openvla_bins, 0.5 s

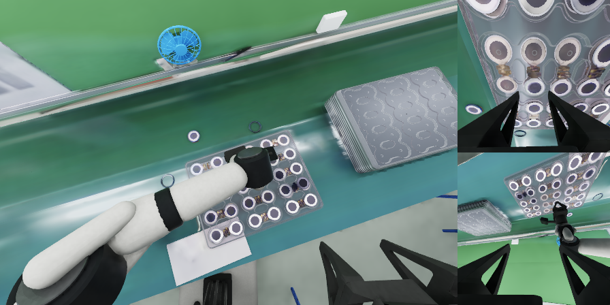R 184 140 239, -3 -32 95, -100 2 -3, 90. L 32 59 561, -1 27 96, 34 91 -25, 51. Camera 589, 0 -26 -97

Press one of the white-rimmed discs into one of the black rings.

128 128 128 128 128 128 254 128 128 132 127 128 128 145
